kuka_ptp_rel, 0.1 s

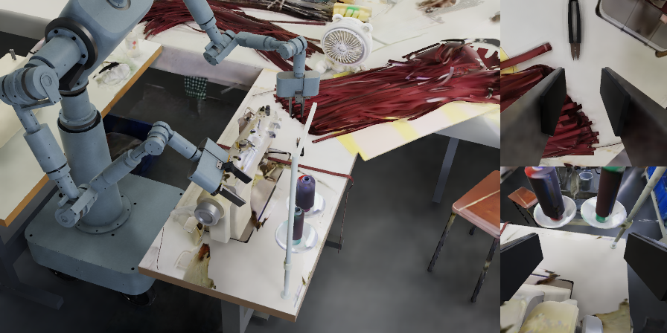R joints 156 -81 -99 -112 12 86 5, 562 -233 296, 75 14 -65, 18 -98 -1, 88. L joints -154 -82 115 -91 -18 109 39, 534 377 130, 0 -1 -100, -90 -43 0, 36. Camera 1050 -1428 1620, -26 68 -69, 93 36 0

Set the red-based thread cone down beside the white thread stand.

R: PTP_REL {A1 -0.53, A2 -1.85, A3 -1.31, A4 2.98, A5 -1.81, A6 -6.76, A7 -0.48}
L: GRIP(35.6)
